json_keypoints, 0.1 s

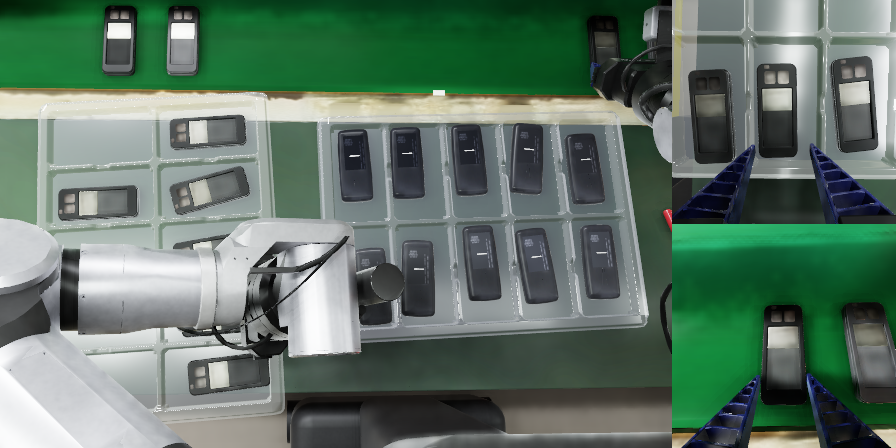R 554 -284 14, 67 0 -74, 0 -100 0, 49. L 181 270 45, -3 38 -93, 100 9 0, 57. Camera 144 196 862, 18 -6 -98, -1 -100 6
{"right": {"points": [473.3, -284.9, 102.6, 553.6, -249.8, 13.6, 553.9, -319.0, 13.5]}, "left": {"points": [185.1, 225.2, 156.3, 219.6, 273.7, 45.3, 143.3, 267.2, 45.1]}}

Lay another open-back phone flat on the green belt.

{"right": {"points": [471.9, -284.4, 111.0, 552.1, -243.2, 21.9, 552.4, -324.7, 21.7]}, "left": {"points": [182.9, 225.9, 145.1, 217.1, 274.5, 34.1, 141.2, 267.9, 33.9]}}
